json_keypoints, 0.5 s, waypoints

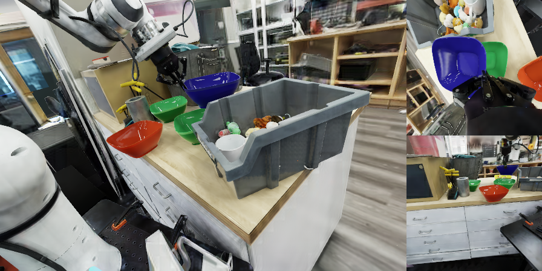R 517 -5 211, 20 -28 -94, -56 75 -34, 3. Camera -20 -419 357, 72 52 -46, 47 -85 -22
{"arm": {"points": [492.1, 28.5, 324.0, 523.0, -13.4, 215.3, 510.2, 3.7, 207.5]}}

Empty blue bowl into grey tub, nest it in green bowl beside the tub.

{"arm": {"points": [485.4, 31.2, 327.9, 521.2, -10.8, 220.9, 509.3, 3.3, 213.2]}}
